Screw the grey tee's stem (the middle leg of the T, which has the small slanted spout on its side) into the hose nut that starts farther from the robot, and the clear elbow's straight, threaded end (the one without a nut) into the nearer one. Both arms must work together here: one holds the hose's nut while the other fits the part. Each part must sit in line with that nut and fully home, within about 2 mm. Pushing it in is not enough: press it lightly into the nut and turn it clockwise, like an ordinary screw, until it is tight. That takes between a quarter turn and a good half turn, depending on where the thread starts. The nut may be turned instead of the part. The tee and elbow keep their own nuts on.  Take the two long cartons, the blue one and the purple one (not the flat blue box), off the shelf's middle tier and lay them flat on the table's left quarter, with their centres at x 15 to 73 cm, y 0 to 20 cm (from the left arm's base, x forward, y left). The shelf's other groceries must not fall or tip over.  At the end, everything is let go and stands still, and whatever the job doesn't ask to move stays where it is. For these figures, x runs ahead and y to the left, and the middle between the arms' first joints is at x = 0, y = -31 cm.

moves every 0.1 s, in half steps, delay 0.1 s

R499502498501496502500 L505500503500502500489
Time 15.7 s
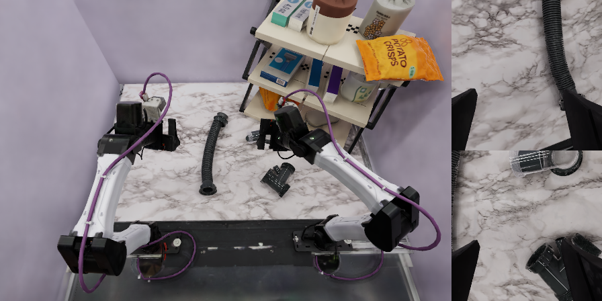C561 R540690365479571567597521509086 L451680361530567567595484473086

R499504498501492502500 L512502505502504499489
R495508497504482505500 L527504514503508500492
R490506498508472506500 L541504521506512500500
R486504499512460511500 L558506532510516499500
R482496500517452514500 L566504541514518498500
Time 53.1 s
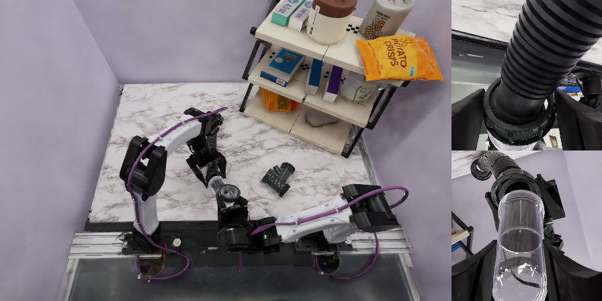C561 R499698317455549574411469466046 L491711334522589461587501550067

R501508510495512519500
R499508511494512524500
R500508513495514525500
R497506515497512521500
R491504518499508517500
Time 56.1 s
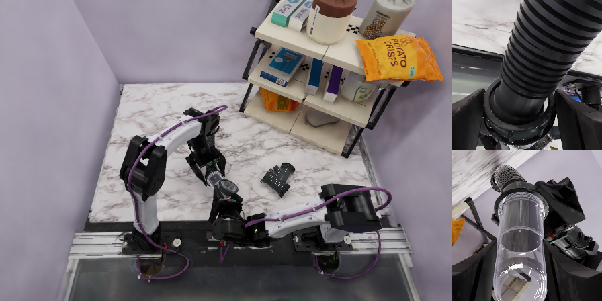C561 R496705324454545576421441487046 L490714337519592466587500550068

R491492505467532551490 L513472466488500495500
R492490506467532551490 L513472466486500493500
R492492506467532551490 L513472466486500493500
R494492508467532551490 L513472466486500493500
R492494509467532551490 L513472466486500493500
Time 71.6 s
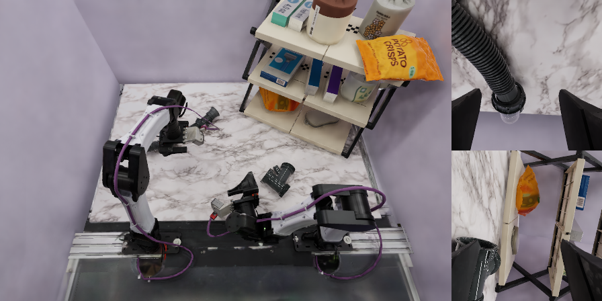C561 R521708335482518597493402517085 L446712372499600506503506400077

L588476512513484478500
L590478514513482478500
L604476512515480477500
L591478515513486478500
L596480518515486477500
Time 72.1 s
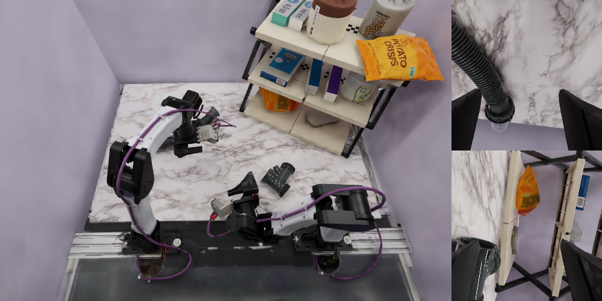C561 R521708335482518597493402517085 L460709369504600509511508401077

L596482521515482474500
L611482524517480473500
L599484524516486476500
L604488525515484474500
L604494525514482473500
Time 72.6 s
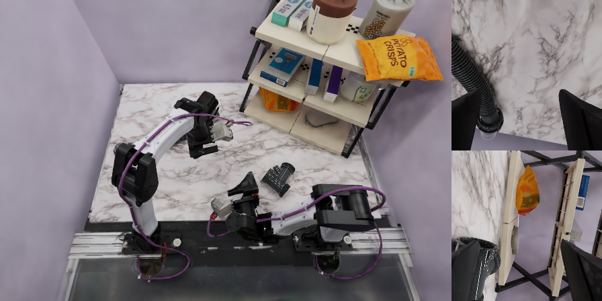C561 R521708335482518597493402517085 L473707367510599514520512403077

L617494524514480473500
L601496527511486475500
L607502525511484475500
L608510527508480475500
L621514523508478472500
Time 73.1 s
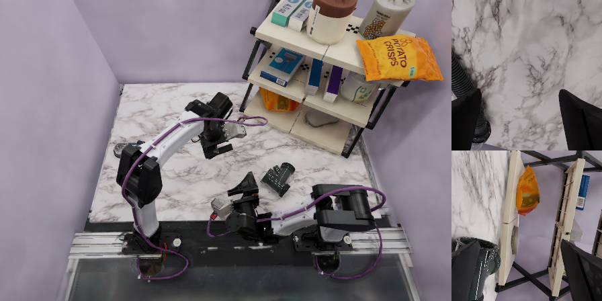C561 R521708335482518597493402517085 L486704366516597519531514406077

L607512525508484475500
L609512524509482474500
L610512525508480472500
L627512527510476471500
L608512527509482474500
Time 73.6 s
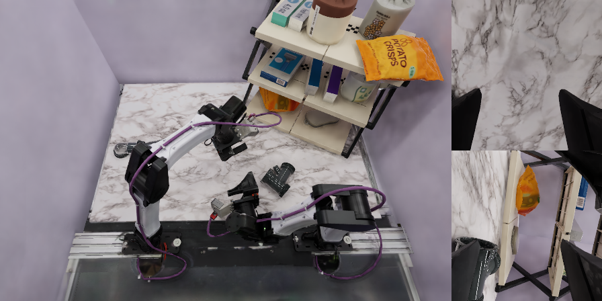C561 R521708335482518597493402517085 L499706364522595522542511410077

L611512524509482474500
L610512525511478473500
L625512528511476470500
L608512529509482474500
L613514525508480472500
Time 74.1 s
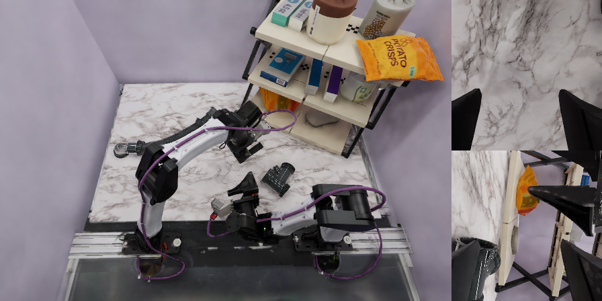C561 R521708335482518597493402517085 L514708363528592526553508416077

L614514524507478471500
L627514524507474468500
L637520521507472465500
L642522517504472465500
L640522518504472465500
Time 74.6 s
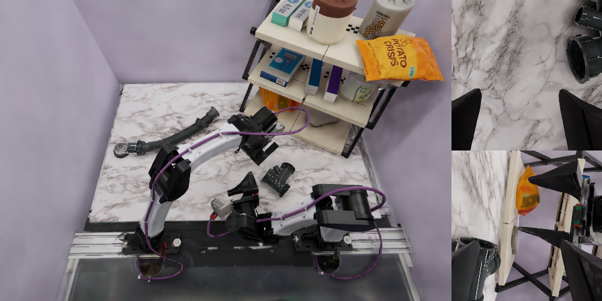C561 R521708335482518597493402517085 L529711362533590529564501424077

L639520522505470462500
L637520521505470462500
L630518519503470463500
L610510520504478468500
L600508520506480469500
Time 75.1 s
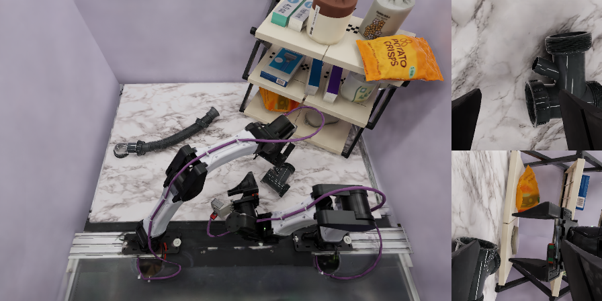C561 R521708335482518597493402517085 L547716360539586533576490435077

L588506520507482474500
L587506523507484474500
L585508520508488475500
L577510517508490478500
L569508517507492481500
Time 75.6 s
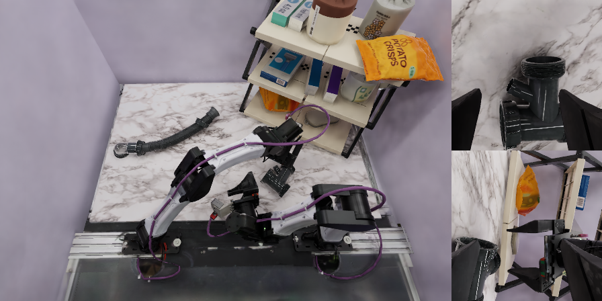C561 R521708335482518597493402517085 L555717360542583536581484443077

L567504517507492481500
L565504518509494479500
L563506515507494481500
L563508515507496481500
L558508516507496484500
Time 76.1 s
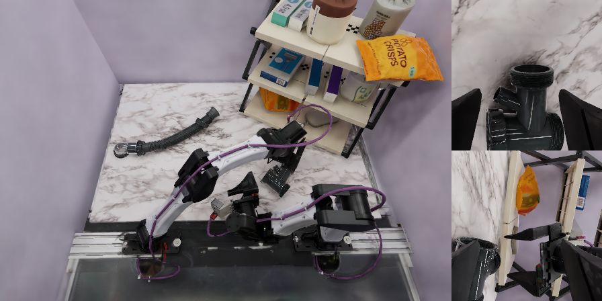C561 R521708335482518597493402517085 L559718360543582538583480447077

L553506516508498485500
L548502517508500485500
L544500518510500487500
L543500517510502487500
L543502517510502487500
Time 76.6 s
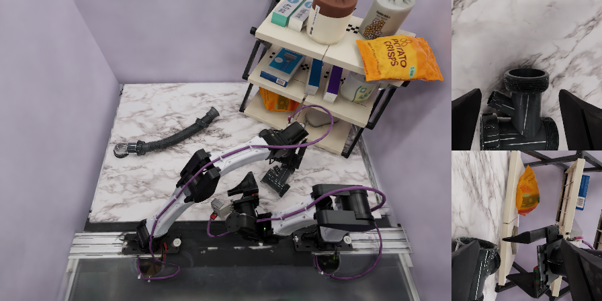C561 R521708335482518597493402517085 L561718360544581538583479449077

L538502515508502488500
L530500511507502489500
L521494509506500492500
L512488508505500493500
L507490505
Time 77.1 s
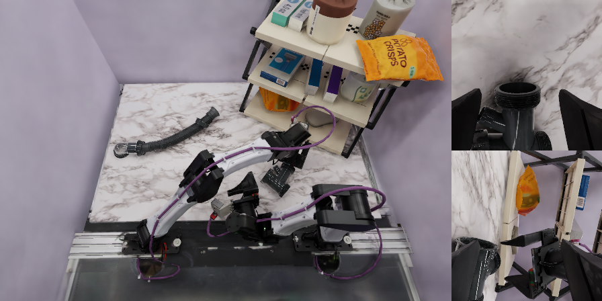C561 R521708335482518597493402517085 L566720362548578541582477448077

L501494502
L499496498
L497498500
L496498498
L496498498
L497498500
L497498500
L497498500
L497498500
L497498500
L497498500
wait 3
L498502494
L496508493
L497520487498504501500
L496534483
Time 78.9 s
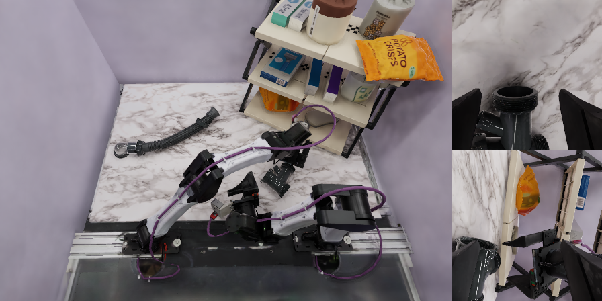C561 R521708335482518597493402517085 L567720362548577541582477448077

L499542483
L504536483502506496500
L511522488504506492500
L513506494504504492500
L514498498505504491500
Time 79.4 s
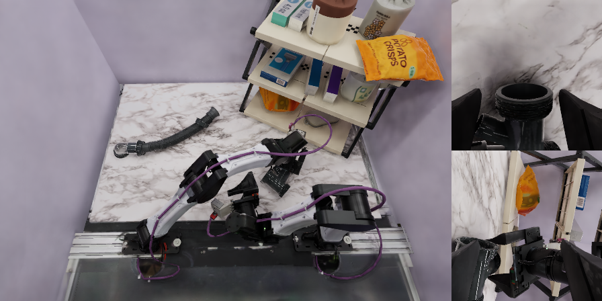C561 R521708335482518597493402517085 L564730360546580539582479448077

L514494498505504491500
L510504497504504492500
L506510495502504496500
L508506494502504496500
L509504495502504496500
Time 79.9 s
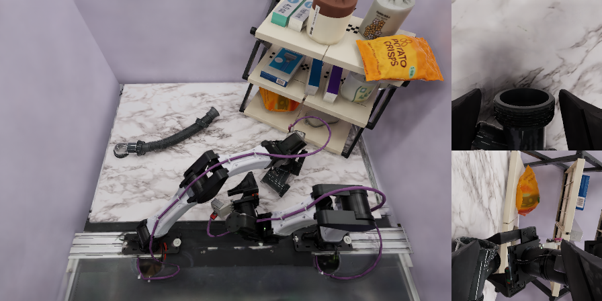C561 R521708335482518597493402517085 L565731360547579540582478447077

L508510494502504496500
L505512493
L504512492
L504510492
L505506493
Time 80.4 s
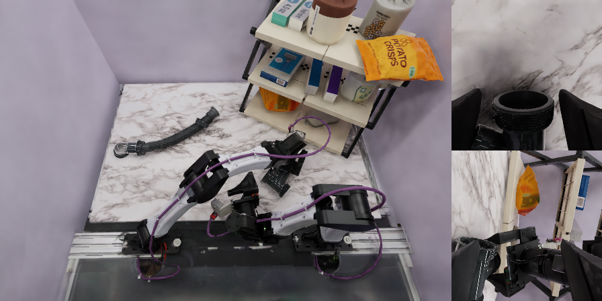C561 R521708335482518597493402517085 L566732360548578541582477447077

L502508493
L504508492
L502506493
L503502495
L500502494500502500460
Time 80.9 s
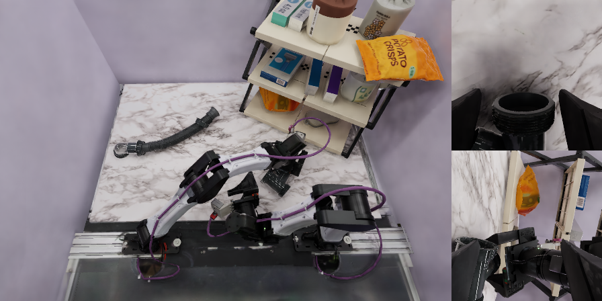C561 R521708335482518597493402517085 L566732360549577541581477446077

L499502496500502500460
L497502497498500501460
L495502497498500501460
L495502497497500503460
L495502497498500501460
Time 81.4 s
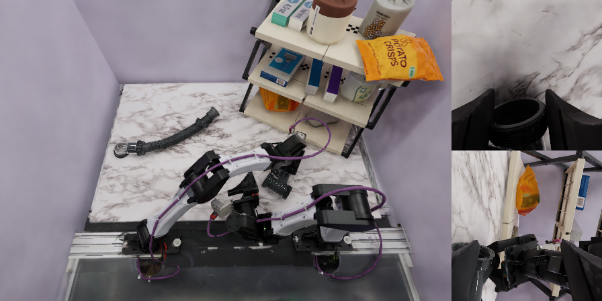C561 R521708335482518597493402517085 L567732360550576541581476446049

L495502497
L495502497
L495502497
L496502498
L496502498
L496502498
L496502498
L496502498
L496502498
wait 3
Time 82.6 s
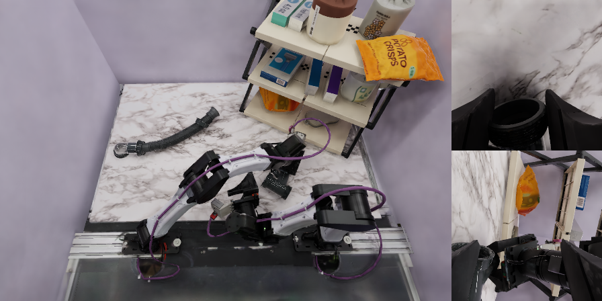C561 R521708335482518597493402517085 L566732360550576541580476446048

L497502500498500501522
L497502500498500501522
L497502500498500501521
L501500504
L500500506
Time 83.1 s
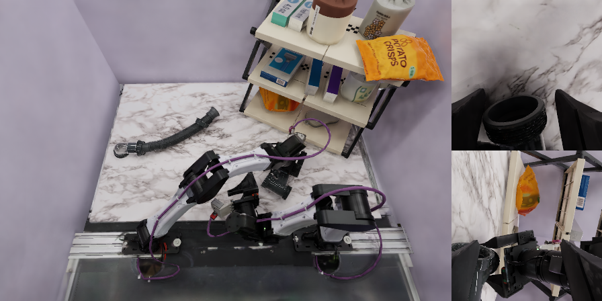C561 R521708335482518597493402517085 L566732359550577539580476445069

L500500506
L501500504
L501500504
L501500504
L500500503505496506500
L498500501506494510500
L494500502513488518500
L498500501519486523500
L500504500523484528500
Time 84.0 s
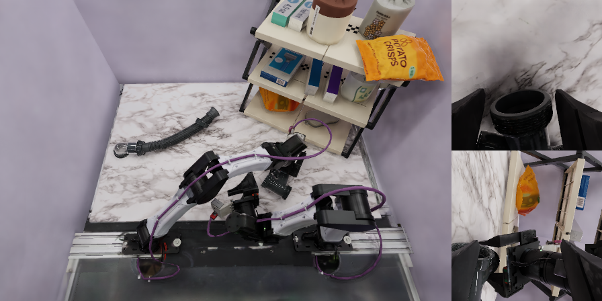C561 R521708335482518597493402517085 L564731359544579542583482447069

L496516498523482530500
L490524501520480530500
L485524507518480527500
L489520512513484518500
L492516512508488509500
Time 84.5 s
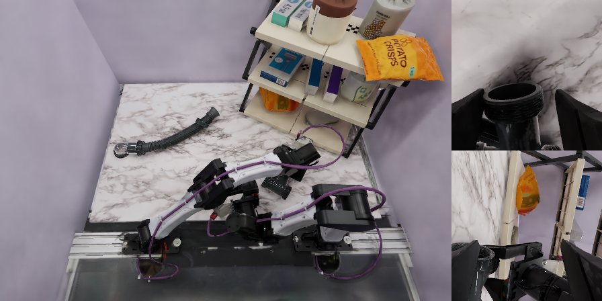C561 R521708335482518597493402517085 L564731357528580553587502451069

L496514511505492503500
L503512510506494500500
L509512511506494498500
L511510509505496496500
L509508505503498497460
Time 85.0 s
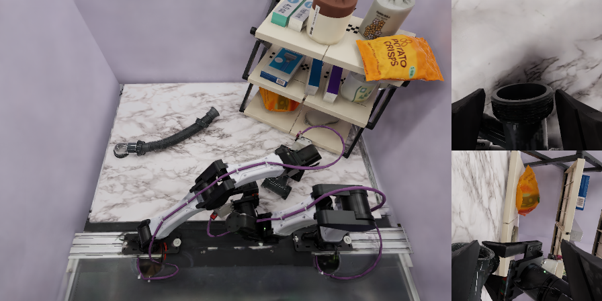C561 R521708335482518597493402517085 L562732358522580556589507454069

L511502504502500496460
L513498503500500494460
L511498501502500496460
L508498501502500496460
L508498501502500496460
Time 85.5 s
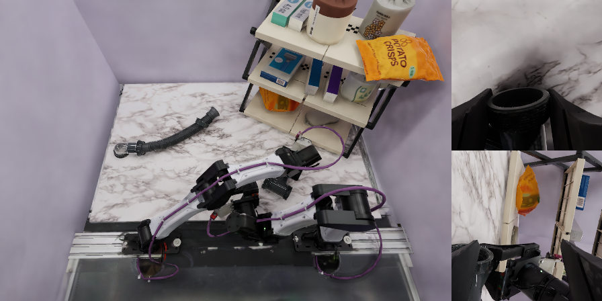C561 R521708335482518597493402517085 L562733358522580557589508455054

L507498499
hold
hold
hold
L496502498
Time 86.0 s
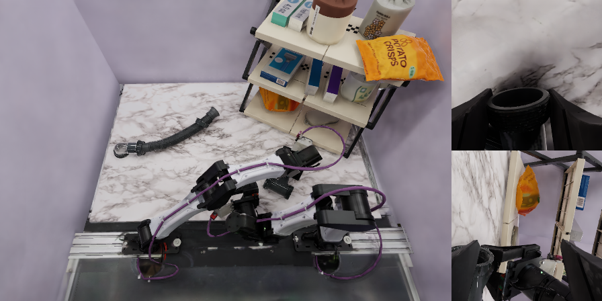C561 R521708335482518597493402517085 L563732358523578558589506456054

L496504498
L496504498
L496504498
L496504498
L496504498
L496502498
L496500498
L496500498
L496500498
L496500498
L496500498
L496498498
L496500498
L496500498
L496500498
L496500498
L496500498
L496500498
L497500497
L497500497
L492492499
L488484502
L476462509
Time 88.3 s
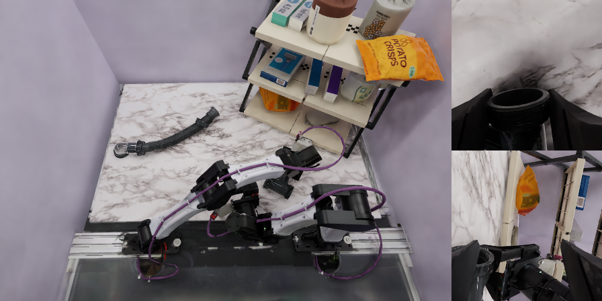C561 R521708335482518597493402517085 L563733358523578558589506456054

L469440513498498501490
L458416522499496498490
L456390534502494496490
L465384542505494491490
L465374548508492488490
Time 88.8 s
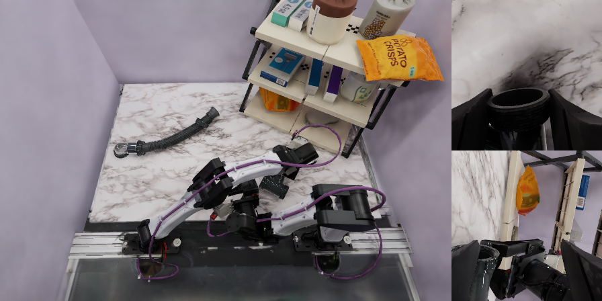C561 R521708335482518597493402517085 L557729358519582554589508456054

L463374546508492488490
L471390540509494489490
L461392543508488488490
L453392550507484486490
L458400546507484486490
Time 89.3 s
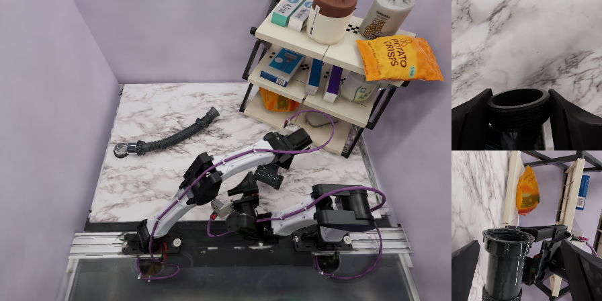C561 R521708335482518597493402517085 L549718362516583554592507461054

R500494503 L447402552505478488490
R498488507 L440408553504474486490
R498488507 L449416545504476486490
R494474515501502502500 L440414550506472485490
R488460520 L434414552506470485490
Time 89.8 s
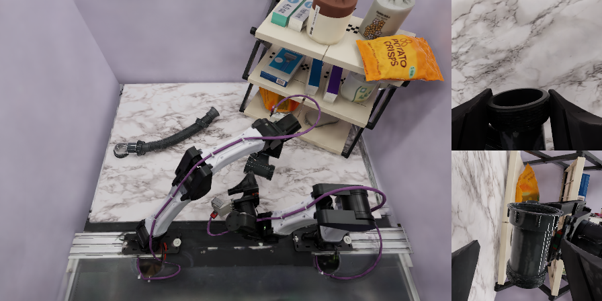C561 R521708336483518597492402517085 L537712369510585552596507472054

R485458520500502503500 L446422545506474485490
R480446522500502506500 L439436546504474486490
R477446522 L441448545504476489490
R481450524498500501500 L443456540504476489490
R484464516 L460458533505482491490
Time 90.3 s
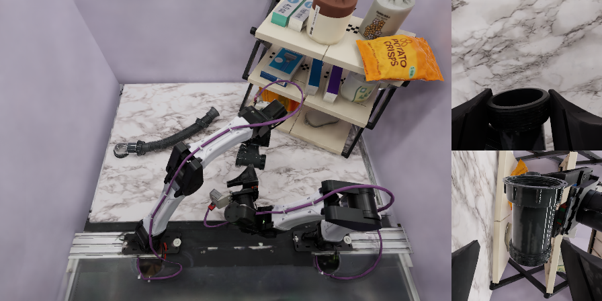C561 R521701340487516598495401516085 L526707375504586551599504486054

R485468513 L465462530507484489490
R485472510 L473462527507486489490
R486468512498496501500 L473464527507486489490
R485466513 L476458533511486488490
R485470510 L477460532509488489490
